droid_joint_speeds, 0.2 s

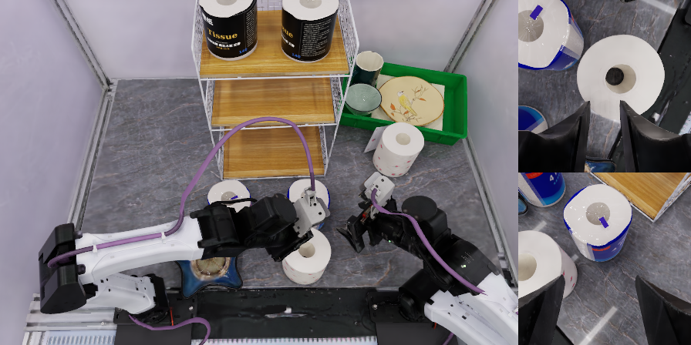R joints 36 26 31 -31 -7 -3, 167 -155 176, 64 63 -44, 70 -71 0, 76. L joints -72 75 58 -29 -4 -4, 118 -23 164, 28 -64 -71, -91 -41 1, 29. Camera -155 24 956, 49 3 -87, 0 -100 -3

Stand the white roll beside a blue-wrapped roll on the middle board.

[2.28, 0.02, 0.08, -0.37, 1.82, 1.03, 0.10, -0.12, -0.58, -0.78, 0.74, -0.72, -0.27, 0.76]
